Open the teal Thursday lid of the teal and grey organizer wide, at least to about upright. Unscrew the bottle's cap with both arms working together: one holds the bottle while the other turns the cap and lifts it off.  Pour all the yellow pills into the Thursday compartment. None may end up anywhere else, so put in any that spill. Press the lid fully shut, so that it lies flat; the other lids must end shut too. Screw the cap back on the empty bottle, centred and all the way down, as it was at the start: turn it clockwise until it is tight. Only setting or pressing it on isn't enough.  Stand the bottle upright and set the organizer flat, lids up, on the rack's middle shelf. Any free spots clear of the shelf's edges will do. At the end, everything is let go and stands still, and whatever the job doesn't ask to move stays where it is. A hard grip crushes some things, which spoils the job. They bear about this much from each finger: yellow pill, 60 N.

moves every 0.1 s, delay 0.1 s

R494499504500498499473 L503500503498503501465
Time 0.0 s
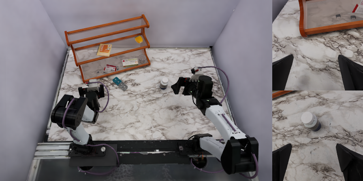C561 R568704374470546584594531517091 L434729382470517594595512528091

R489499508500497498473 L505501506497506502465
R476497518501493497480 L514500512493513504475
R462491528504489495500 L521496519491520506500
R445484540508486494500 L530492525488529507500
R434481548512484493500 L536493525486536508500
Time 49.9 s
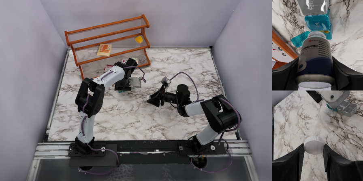C561 R524716357407515534537545581038 L475730385489596525502525403049

L509488506498555511490
L509489505498553512490
L510490504499551512490
L509491502502543511490
L509490501504537511490
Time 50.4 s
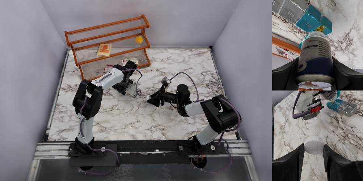C561 R524716357407515534537545581038 L475729387491596526446517417049

L509489500509527509490
L510488500513519508490
L509488497516511507490
L508487497519506506490
L507487497520504505490
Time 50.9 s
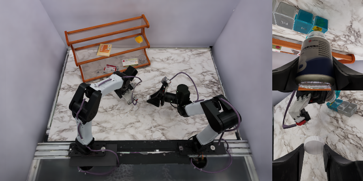C561 R524716357407515534537545581038 L476729386487592537425515435049

L506487497521502504490
L505487497521501504490
L505487497521501504490
L505488496519500503490
L504488496517500502490
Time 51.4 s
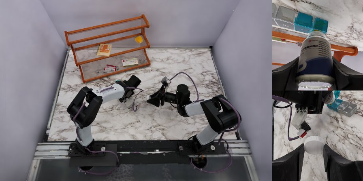C561 R524716357407515534537545581038 L478729384481582554421520442049

L503489496513500500490
L502490496510500500490
L502490497507500499490
L502491498505500499490
L502492497504500498490
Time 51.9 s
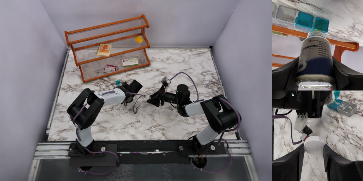C561 R524716357407515534537545581038 L478728383479575562420524444049

L501493497503501498490
L501493496503501498490
L501494497
L502496498
hold
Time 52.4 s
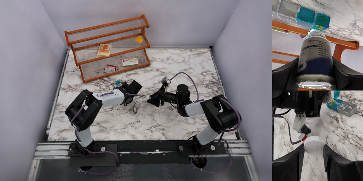C561 R524716357407515534537545581038 L478726382480574565420527446049

hold
L499502499
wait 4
L499502500497500500490
L498503500495500500490
L498504501491501499490
L500505501487502498490
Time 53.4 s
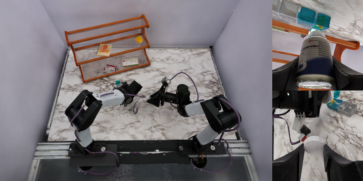C561 R524716357407515534537545581038 L478726382480574564420526446049

L500505503483502495490
L500505504479502494490
L500508502476503494490
L500511500474504494490
L499516498472503494490
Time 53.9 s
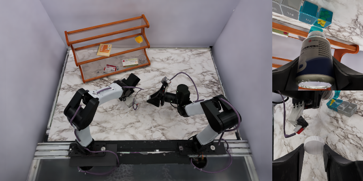C561 R524716357407515534537545581038 L478724385486583554423525441049

L498518496471502494490
L498517495474496492490
L498515494477491491490
L497514491482482489490
L496513489486473488490
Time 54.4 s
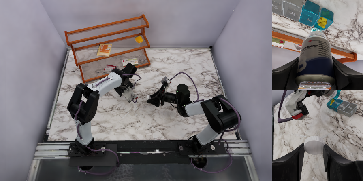C561 R524716357407515534537545581038 L477725388492593535428518433049

L495512487490463486490
L496511487493457485490
L497511487495453485490
L497511487496450485490
L498511487497449485490
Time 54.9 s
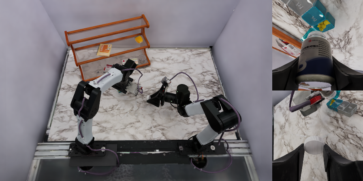C561 R524716357407515534537545581038 L475725386492595529465525410049

L498510486497448485490
L500509487497448485490
L501509487497448485490
L503509488497449485490
L503509488497449485490
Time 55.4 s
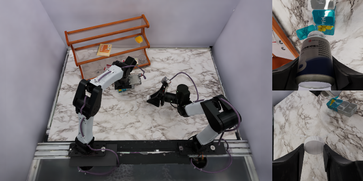C561 R524716357407515534537545581038 L475726384490595529524530408049

L504509489498449485490
L506509490498448485490
L507508491498448484490
L509508492498448484490
L509508493499448484490
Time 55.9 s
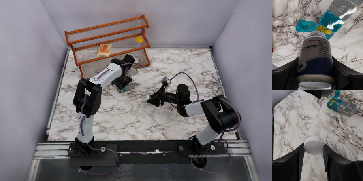C561 R524716357407515534537545581038 L476727382489595528575526439049

L510507494499448485490
L511506496499449485490
L511506497499449484490
L511505498499449484490
L510504499500448484490
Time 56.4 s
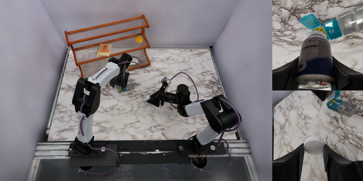C561 R524716357407515534537545581038 L478728381488596525599514492049

L510504500501450485490
L509503501501451485490
L509501502504457486490
L509498504507463488490
L508495504510472490490
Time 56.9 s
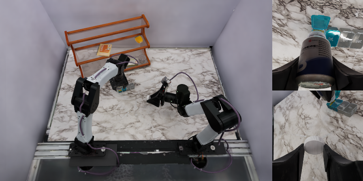C561 R524716357407515534537545581038 L480730381487597522589502546049

L508493507513479493490
L506493506516487497490
L506494506517493500490
L506494505518496502490
L505494506519497503490
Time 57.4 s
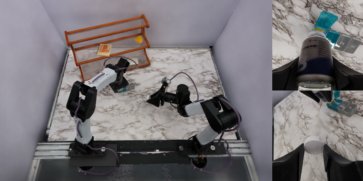C561 R524716357407515534537545581038 L481730380485594532578491562049

L503494507520497504490
L502494507520497504490
L502494507520498504490
L502494507519498503490
L502494506517498503490
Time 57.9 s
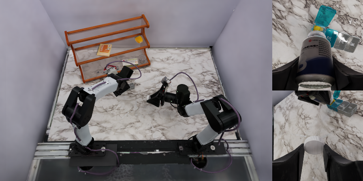C561 R524716357407515534537545581038 L482731378480584550579484559049

L502494506515498502490
L502494506512498501490
L501495504508498500490
L500495505506499500490
L500495505504499500490
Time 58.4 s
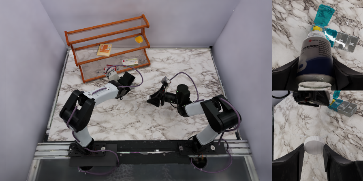C561 R524716357407515534537545581038 L482731378477577560579480557049

L500496504503499500490
L501496503
L501497503
L501497503
L501497503
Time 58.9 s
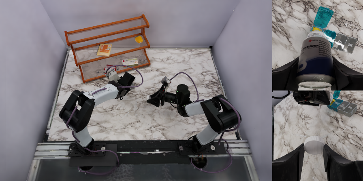C561 R524716357407515534537545581038 L482731378476576561579479557049

L501497502
L501498501
L501498501
L501498501
L501498501
L501498501
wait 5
L501495500
L501490499
L505482497500504499490
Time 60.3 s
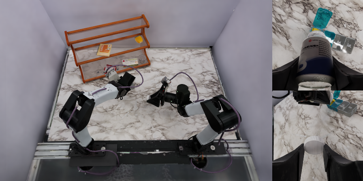C561 R524716357407515534537545581038 L482730379476575562579478557049

L508476495498507499490
L515475494497518498490
L522477493495527497490
L530480492496538497490
L537480494498546497490
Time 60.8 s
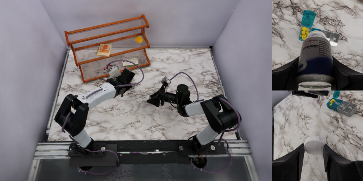C561 R524716357407515534537545581038 L487720379488574566584473546049

L540476498503550497490
L540471502508552496490
L539465503514553496490
L539460502519553495490
L538455501523552496490
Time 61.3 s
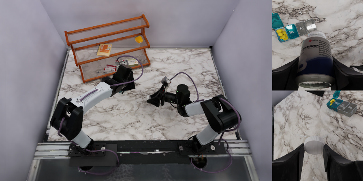C561 R524716357407515534537545581038 L498712377524572565595470497049

L536453501527551496490
L533452499530549497490
L531450499533547496490
L529447497536546496490
L527445495538545496490
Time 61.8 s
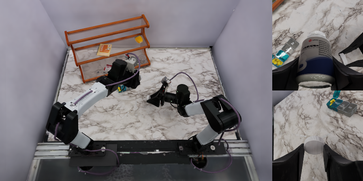C561 R524716357407515534537545581038 L507698377559553560579476443049

R501492502502501502490 L524445492540543497490
R503484503504501503490 L523444490542541497490
R506463505509501508490 L520442488544540496490
R509443506514501512490 L518441486545538496490
R514425502520500515490 L515442483547537495490
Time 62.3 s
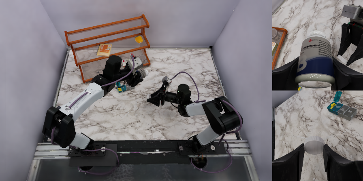C561 R524711358407511535536543583038 L514682375584530546546506412049

R517414497524500517490 L514443480548535495490
R519411487526498516490 L511444476549534495490
R521412480527497515490 L509447473549533495490
R523419471527496513490 L506449471549532494490
R524423465527496511490 L504450469550531494490
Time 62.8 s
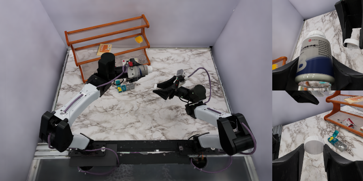C561 R531679355408481534530520593038 L517664369597508524517550415049

R517437463524496509490 L501453466550529493490
R510449464521496506490 L499454463550528493490
R498468477514497504490 L496459462548526493490
R491482490507498502490 L495465463545525493490
R488492502 L495475470536520495490
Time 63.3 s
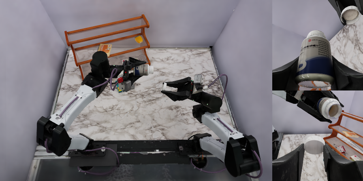C561 R536658341409463520525492597038 L517648359600495496503587451049

R488498508 L496484476528516496490
R493501512497503501490 L497492484518512498490
R496502514496504501490 L497498490511508499490
R498500513496505502490 L498502495506506500490
R499500513496505502490 L498503498504505500490
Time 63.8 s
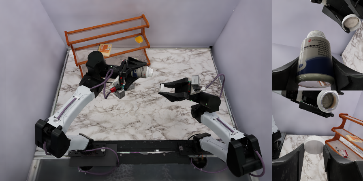C561 R533657339408463516521489597038 L516642352598493482502597476049

R499499512496504502490 L498504499502504501490
R500499512496504502490 L498505499502504501490
R499499510497503501490 L499506500500503501490
R499500507498502501490 L501506501
R500500503 L501505502
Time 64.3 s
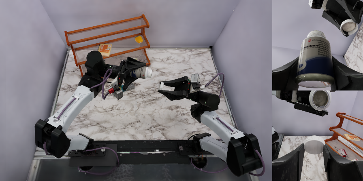C561 R533657342409462520524492597038 L515641351597493478502598480049

L502505503
L501505503
L501503503
L500502502
L500501501
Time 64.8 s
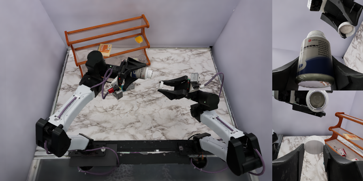C561 R533657343410462521525493596038 L516642351597494477501598479049

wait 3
R501503501499500499490 L501506502498500501490
R501507503498501498490 L502511503496500502490
R501515506495501497490 L504524506492500504490
R500523509492501495490 L505537508488501506490
R500529511490501494490 L506550508484501508490
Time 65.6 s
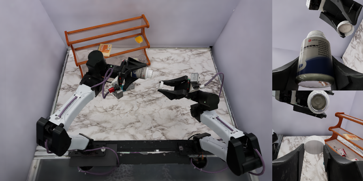C561 R533657343410462521525493596038 L516644352597494477500597477049

R501532511488501494490 L506555507482501509490
R501532509489500494490 L505551504483502508490
R501528505491500495490 L504537501488502506490
R501525502492499495490 L503531499490502505490
R501522500493499495490 L502527497491501505490
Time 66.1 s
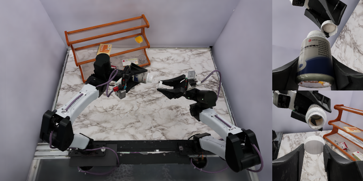C561 R533662347409467525527500596038 L518659355597498478493592462049

R501521500494499496490 L502527496491502505490
R501520500495499496490 L502527496491502504490
R502519499495499496490 L502525497492502504490
R502518499496499496490 L502522496493502503490
R501517498496499496490 L502517495495502503490
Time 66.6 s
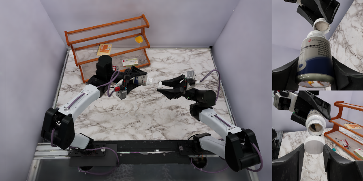C561 R533664347409469526527502596038 L518665356597500478490589455049

R501517498496499497490 L501517495495502503490
R501516498496499497490 L501519495494502503490
R501515498496499497490 L501518495495502503490
R501512498497499497490 L501517494495502502490
R500508499 L501513494496502502490
